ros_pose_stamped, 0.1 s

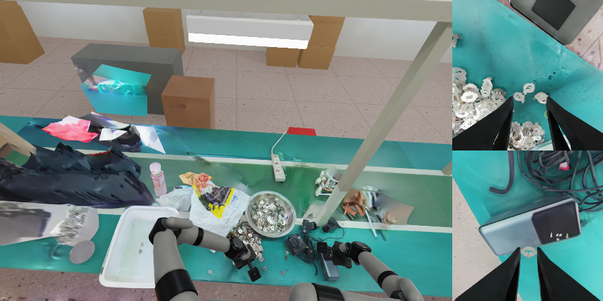R 330 -454 82, -1 -1 -100, 98 -22 -1, 20. L 300 -26 48, 0 0 -100, -54 84 0, 40. Camera -82 54 1170, 70 3 -71, 7 -100 3
right_pose: {position: {x: 0.3299, y: -0.4539, z: 0.0825}, orientation: {x: -0.781, y: -0.625, z: 0.007, w: 0.000}}
right_gripper: {position: 0.0198}
left_pose: {position: {x: 0.3002, y: -0.0259, z: 0.0479}, orientation: {x: 0.279, y: -0.960, z: 0.001, w: 0.001}}
left_gripper: {position: 0.0397}

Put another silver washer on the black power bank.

right_pose: {position: {x: 0.3312, y: -0.4563, z: 0.0834}, orientation: {x: -0.780, y: -0.625, z: 0.007, w: -0.005}}
right_gripper: {position: 0.0083}
left_pose: {position: {x: 0.3003, y: -0.0288, z: 0.0478}, orientation: {x: 0.277, y: -0.961, z: 0.002, w: 0.000}}
left_gripper: {position: 0.0411}
